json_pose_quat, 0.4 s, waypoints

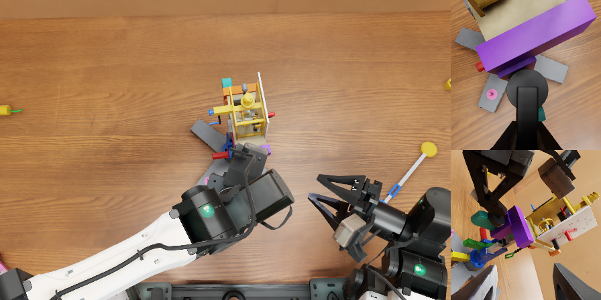R 182 -138 245, 50 86 -8, 52 -22 83, 44. L 204 4 204, 52 -14 -84, -33 -94 -4, 14. Camera 21 36 913, 34 -1 -94, -2 -100 0
{"right": {"position": [0.182, -0.138, 0.245], "rotation": [0.021, -0.390, -0.623, -0.677], "gripper": 0.044}, "left": {"position": [0.204, 0.004, 0.204], "rotation": [0.026, 0.945, -0.167, 0.281], "gripper": 0.014}}

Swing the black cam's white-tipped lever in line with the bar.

{"right": {"position": [0.183, -0.138, 0.246]}, "left": {"position": [0.203, -0.005, 0.204], "rotation": [-0.010, 0.956, 0.033, 0.292], "gripper": 0.000}}
